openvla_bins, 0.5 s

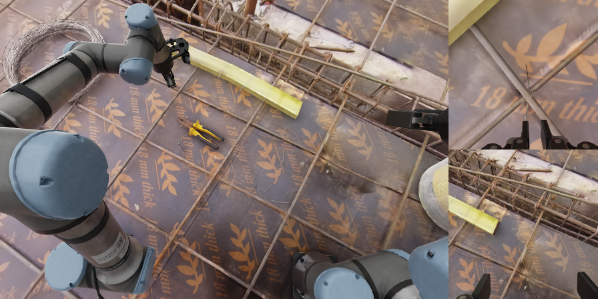R 375 -65 478, 7 -21 97, 100 7 -6, 88. L -197 -252 905, 6 28 96, 37 89 -28, 16. Camera 877, -3 -29 -96

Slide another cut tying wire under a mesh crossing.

128 128 128 128 128 128 255 243 131 120 129 121 93 47
